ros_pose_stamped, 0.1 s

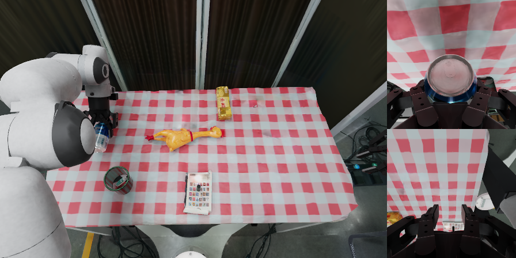R 343 -510 260, -2 48 -88, -100 -2 1, 36. L 512 366 84, -68 4 -73, -6 -100 1, 62. Camera 106 -9 867, 49 1 -87, 2 -100 0
right_pose: {position: {x: 0.3426, y: -0.5104, z: 0.2598}, orientation: {x: -0.693, y: 0.677, z: 0.178, w: 0.170}}
right_gripper: {position: 0.0363}
left_pose: {position: {x: 0.5124, y: 0.3662, z: 0.0840}, orientation: {x: -0.930, y: 0.031, z: 0.366, w: 0.009}}
left_gripper: {position: 0.0617}

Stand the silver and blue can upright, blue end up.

right_pose: {position: {x: 0.3427, y: -0.5103, z: 0.2597}, orientation: {x: -0.693, y: 0.678, z: 0.179, w: 0.170}}
right_gripper: {position: 0.0359}
left_pose: {position: {x: 0.5138, y: 0.3662, z: 0.0909}, orientation: {x: -0.930, y: 0.030, z: 0.366, w: 0.010}}
left_gripper: {position: 0.0218}
